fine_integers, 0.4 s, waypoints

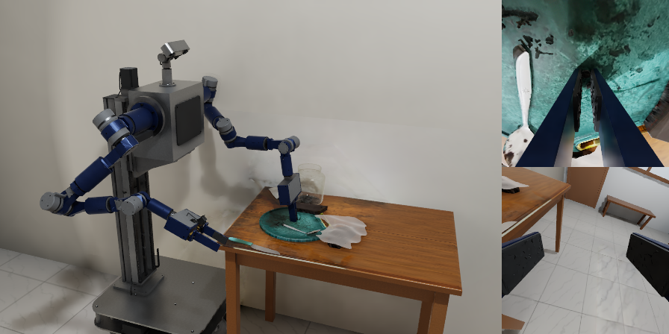R 391 -396 123, 92 1 -38, 12 -96 26, 86. L 520 68 20, 17 -2 -99, 4 100 -1, 8. Camera 947 -1614 875, -32 88 -34, 94 34 0
39084,-39612,12257,24646,3782,16494,8600,52023,6777,1993,635,29743,-175,782

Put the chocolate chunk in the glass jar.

39084,-39618,12249,24623,3796,16495,8600,51937,11700,14351,611,30392,-215,0
